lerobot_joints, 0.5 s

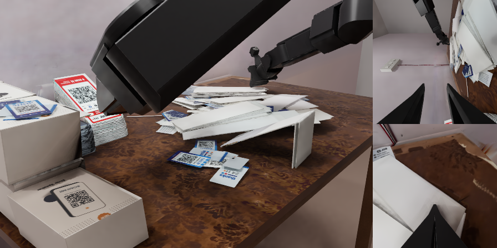R joints -47 22 47 -23 -59 -11 14, 647 -413 28, 71 -23 -66, -30 -95 1, 0. L joints 31 -45 -56 69 -33 25 54, 459 191 184, 27 -96 0, 0 0 -100, 38. Camera -189 734 358, 68 -65 -33, -69 -72 -1
{"right_j1.pos": -47.4, "right_j2.pos": 22.0, "right_j3.pos": 47.4, "right_j4.pos": -23.3, "right_j5.pos": -58.9, "right_j6.pos": -11.1, "right_j7.pos": 13.9, "right_grip.pos": 0, "left_j1.pos": 31.2, "left_j2.pos": -45.0, "left_j3.pos": -56.5, "left_j4.pos": 69.3, "left_j5.pos": -32.8, "left_j6.pos": 24.6, "left_j7.pos": 54.1, "left_grip.pos": 38}

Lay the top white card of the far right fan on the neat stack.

{"right_j1.pos": -47.1, "right_j2.pos": 21.8, "right_j3.pos": 47.6, "right_j4.pos": -22.8, "right_j5.pos": -58.8, "right_j6.pos": -10.9, "right_j7.pos": 14.6, "right_grip.pos": 0, "left_j1.pos": 33.9, "left_j2.pos": -42.8, "left_j3.pos": -56.7, "left_j4.pos": 65.2, "left_j5.pos": -32.1, "left_j6.pos": 23.9, "left_j7.pos": 59.3, "left_grip.pos": 40}
